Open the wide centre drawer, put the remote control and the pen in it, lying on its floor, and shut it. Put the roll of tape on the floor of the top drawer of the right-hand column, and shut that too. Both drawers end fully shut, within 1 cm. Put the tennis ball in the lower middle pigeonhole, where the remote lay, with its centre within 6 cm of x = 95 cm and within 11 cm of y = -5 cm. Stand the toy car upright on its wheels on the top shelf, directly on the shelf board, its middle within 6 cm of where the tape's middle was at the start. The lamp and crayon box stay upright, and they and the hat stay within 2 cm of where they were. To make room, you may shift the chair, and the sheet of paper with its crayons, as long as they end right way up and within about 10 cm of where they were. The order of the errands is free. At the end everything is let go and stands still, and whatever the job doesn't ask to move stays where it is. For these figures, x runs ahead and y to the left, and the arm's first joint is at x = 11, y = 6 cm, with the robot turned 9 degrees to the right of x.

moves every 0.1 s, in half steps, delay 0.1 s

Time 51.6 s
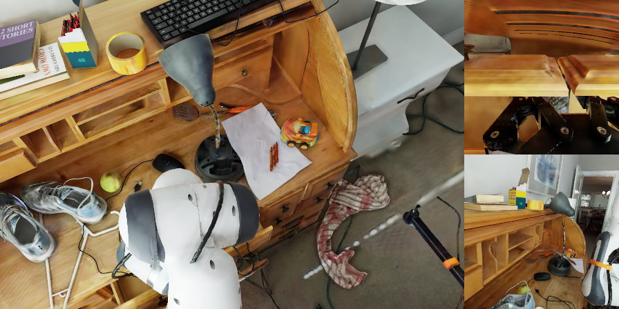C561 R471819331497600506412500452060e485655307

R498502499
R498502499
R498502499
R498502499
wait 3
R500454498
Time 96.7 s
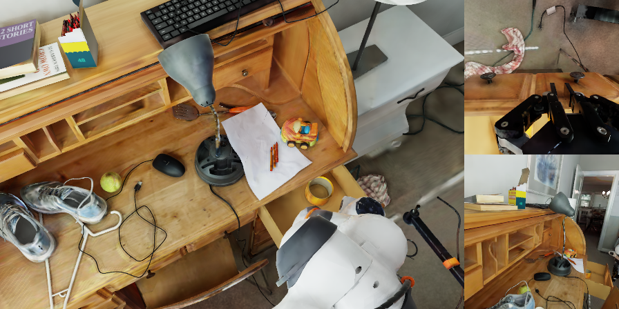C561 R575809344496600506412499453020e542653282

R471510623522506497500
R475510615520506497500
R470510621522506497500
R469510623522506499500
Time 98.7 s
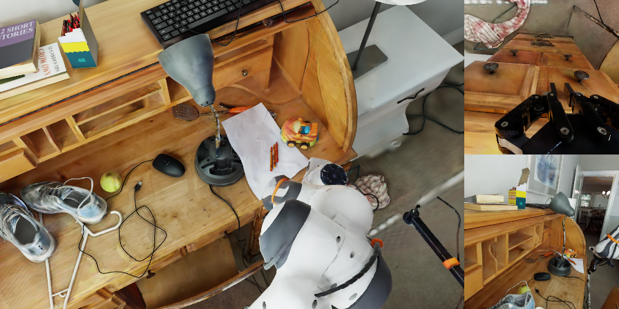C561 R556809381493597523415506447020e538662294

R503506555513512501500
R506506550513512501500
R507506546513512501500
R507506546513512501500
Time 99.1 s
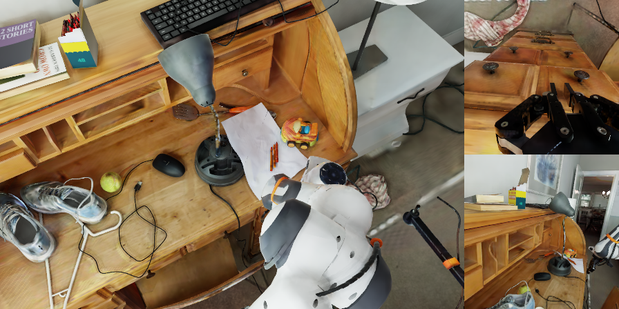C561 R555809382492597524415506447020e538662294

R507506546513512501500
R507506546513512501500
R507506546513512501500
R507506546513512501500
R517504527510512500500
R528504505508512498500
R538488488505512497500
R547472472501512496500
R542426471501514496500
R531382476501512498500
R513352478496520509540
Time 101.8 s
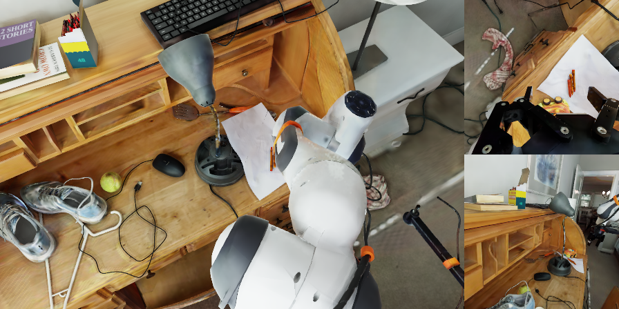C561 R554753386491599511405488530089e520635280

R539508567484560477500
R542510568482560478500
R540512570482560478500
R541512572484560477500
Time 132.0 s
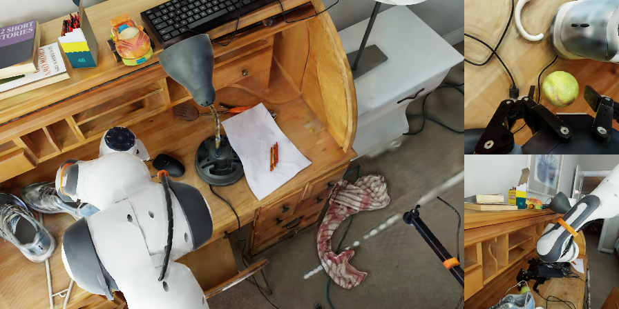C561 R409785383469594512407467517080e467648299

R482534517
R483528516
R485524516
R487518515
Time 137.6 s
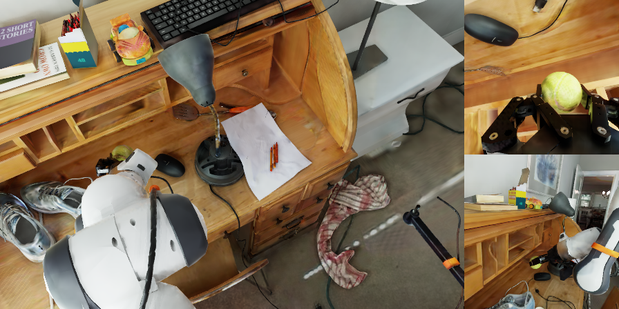C561 R424752392471557577405486474060e468641292

R522472554549472496490
R519470559544470495490
R511484551536480495490
R499482570534484498490e713610595
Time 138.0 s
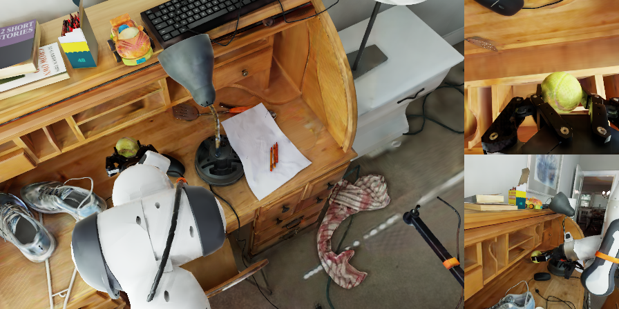C561 R427748395460544581409492460060e475646298

R489478587537486501490e715640593
R474478610532492502490e661640584
R471480633528498505490e602634572
R486494619518504506490
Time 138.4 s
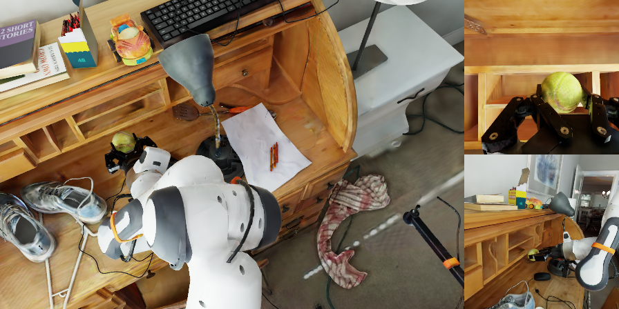C561 R424745401453535581413499451060e495654307

R477516609509504502490
R468526596
R470524579
R470524578
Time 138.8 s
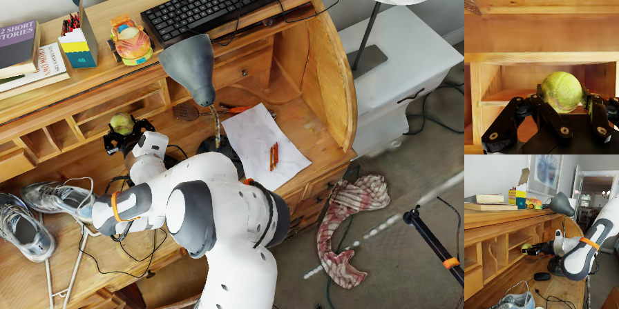C561 R420743414453529583413499451060e500665312

R474526570
R473520575
R479514567
R482512562
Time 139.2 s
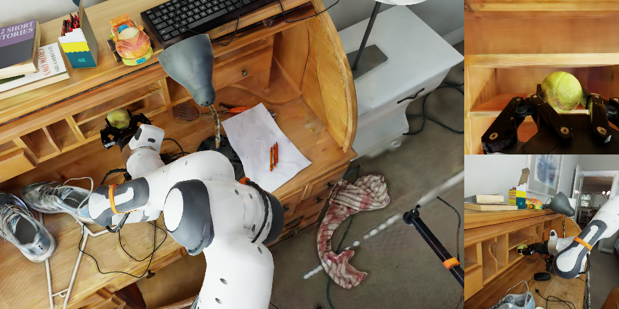C561 R417745419452530583413498450060e498668314

R485512557
R489512554
R491512554
R490514552
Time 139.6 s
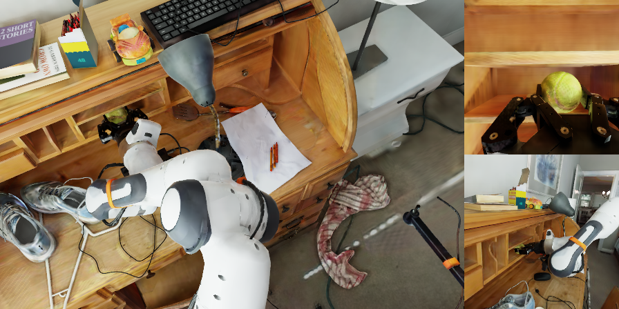C561 R415745423452529583413498450060e497671315

R492514551501504498490
R492514549501504498490
R496514542501504496490
R499514537501504496490
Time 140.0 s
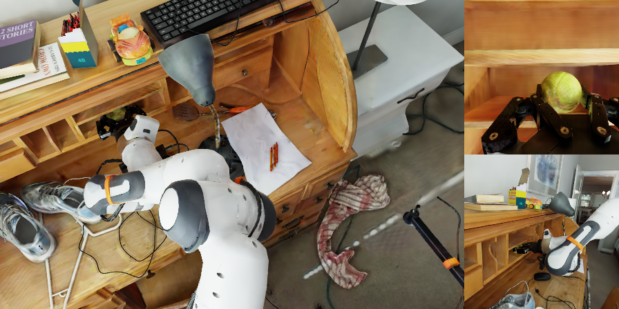C561 R413745425452529583413498450060e496672316

R500514533501504496490
R501514531501504496490
R501514529501504496490
R503516528501504496490
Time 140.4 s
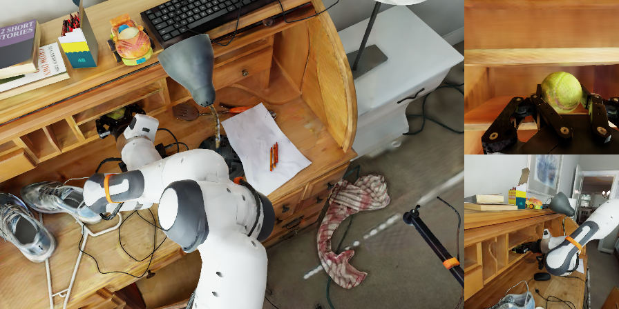C561 R413745427452529583413498450060e495673316

R502514526
R505514519
R505514511
R505512503
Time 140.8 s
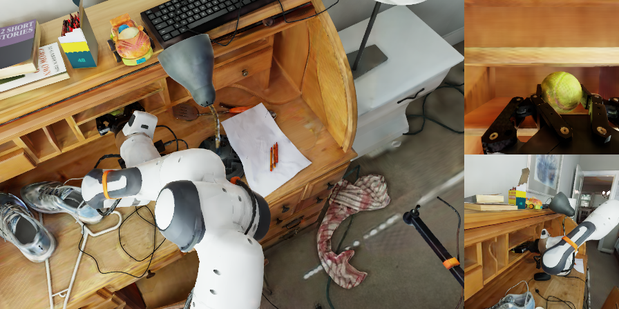C561 R413746430454529584412500452060e493675317

R503508497
R503504495
R501498496
R501498496
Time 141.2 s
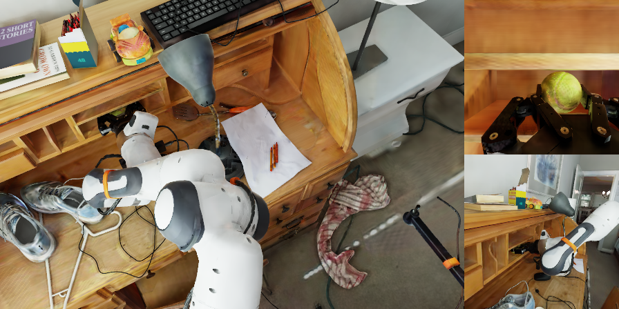C561 R413747430454529584412500452060e493676317

R501498496
R501498496
R501498496
R501498496
R501498496
R501498496
R501498496
R501496496
R501496496
R501496498
R501496498
R502496500
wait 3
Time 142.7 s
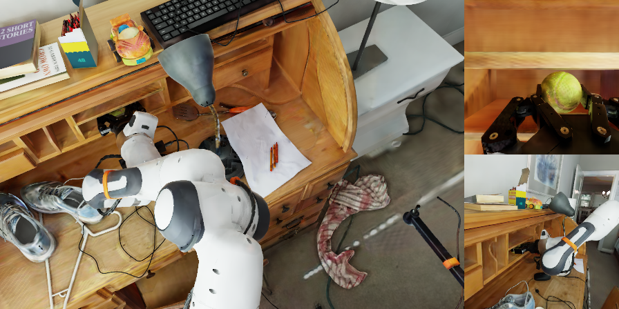C561 R413747430454529584412500452060e493675317

hold
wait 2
R500500500500500500518
R500500500500500500518
R500500500500500500518
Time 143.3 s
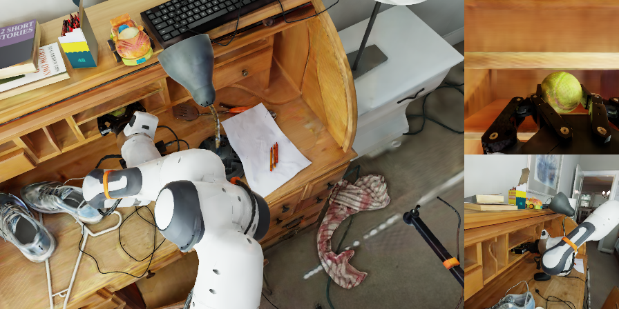C561 R413747430454529584412500452064e493675317

R500500500500500500511
hold
hold
hold
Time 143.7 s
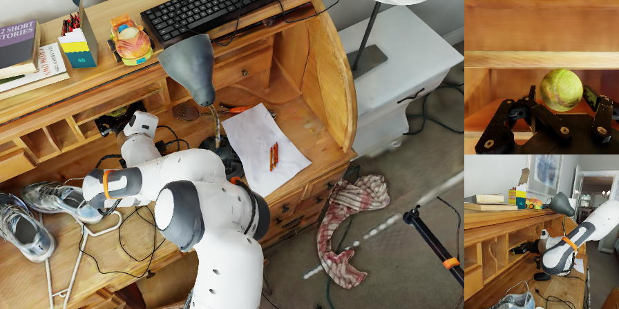C561 R413746430454529584412500452078e494675317

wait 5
R514498474
R528496448
R541490424498500500500
R550484409
R538482422498500500500
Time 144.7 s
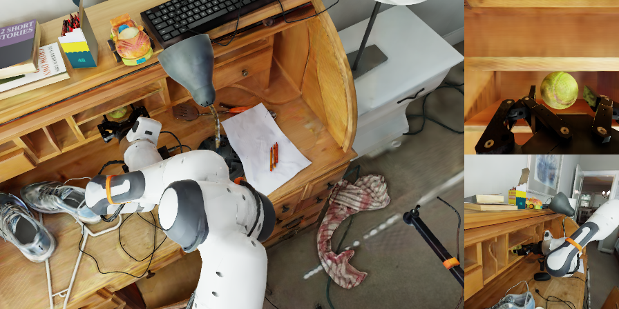C561 R418747423455531584412500452078e497671315

R538476421493500498500
R536470421491500496500
R536466421488500495500
R528468439493500496500
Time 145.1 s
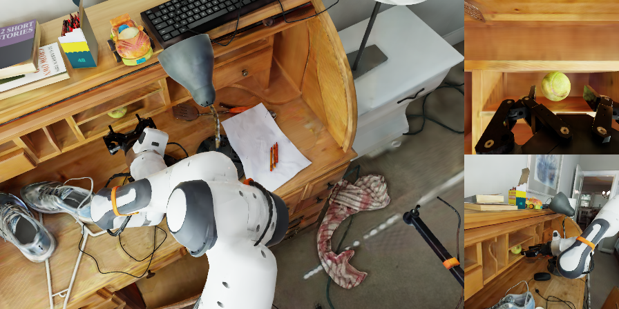C561 R423746414455534582412500452078e500664312

R526472446493500496500
R521476453493500498500
R519480458491500498500
R516480465491500498500
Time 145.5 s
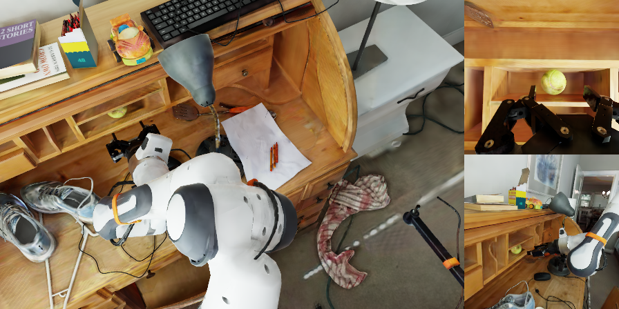C561 R427744406456539581412501452078e502656307

R512480472494500500500
R509480477494500500500
R505482480
R504484483494500500500
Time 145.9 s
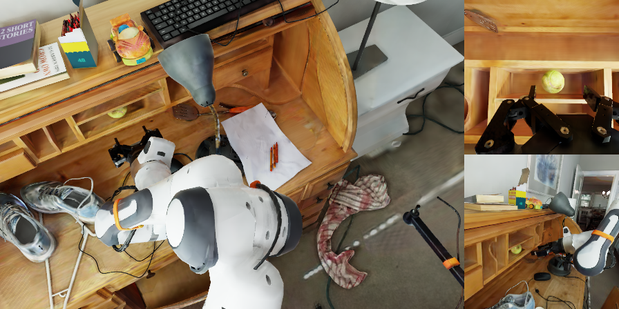C561 R430743401457542580412501452078e503651304

R504482484
R501482489
R499482494
R498484499
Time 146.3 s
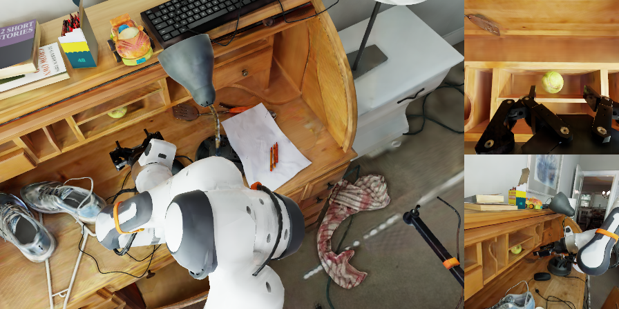C561 R431742399457543579412501452078e503648302

R494486501
R493486504
R493488506
R497490505
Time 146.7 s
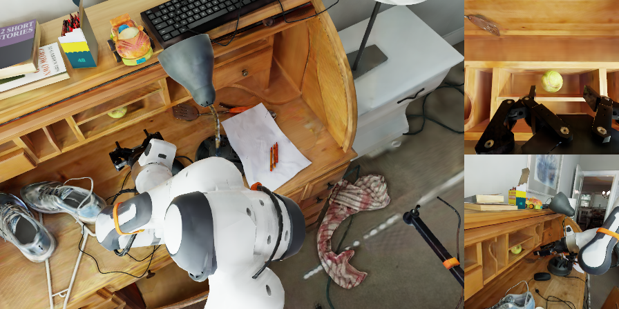C561 R431741398457544579412500452078e503647301

R499494504
R501498504
hold
hold
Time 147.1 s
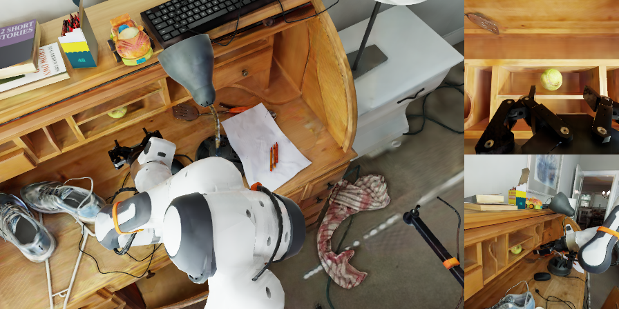C561 R430740399457544579412500452078e503647300

hold
hold
hold
hold
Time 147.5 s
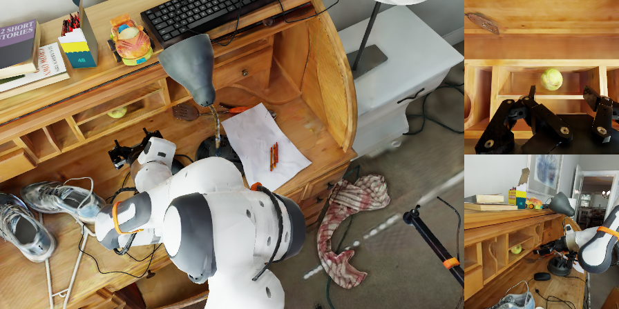C561 R430740399457544579412500452078e503647300

hold
hold
hold
hold
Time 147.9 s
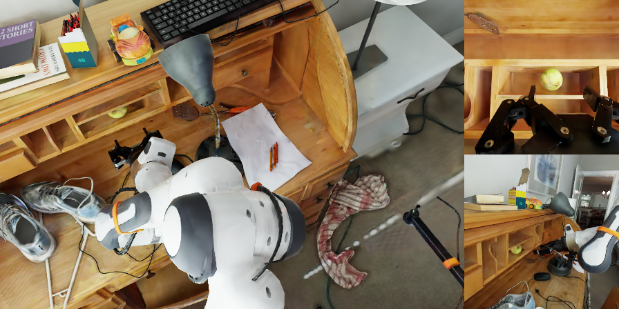C561 R430740399457544579412500452078e503647300

hold
hold
hold
hold
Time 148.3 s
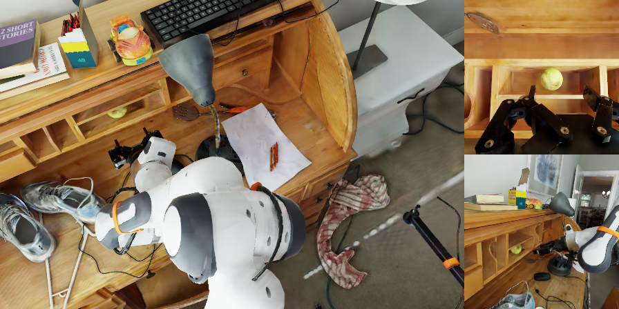C561 R430740399457543579412500452078e503647300

done
